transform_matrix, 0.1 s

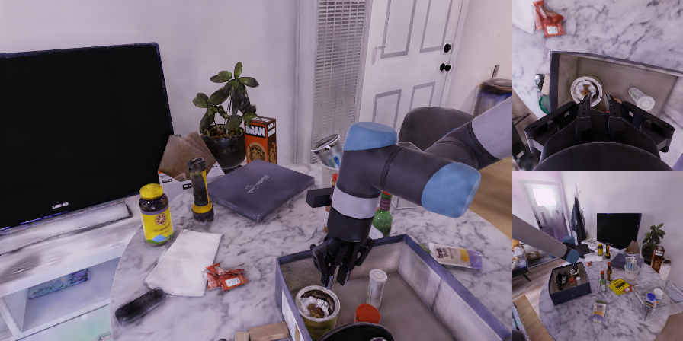R 515 177 111, 5 13 -99, -33 -93 -14, 28. Camera 265 604 582, 66 -60 -44, -69 -73 -3
matrix: 0.941 -0.333 0.051 0.515 -0.337 -0.932 0.132 0.177 0.004 -0.141 -0.990 0.111; gripper: 0.028

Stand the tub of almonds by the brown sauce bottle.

matrix: 0.941 -0.334 0.046 0.514 -0.337 -0.932 0.130 0.177 -0.001 -0.138 -0.990 0.092
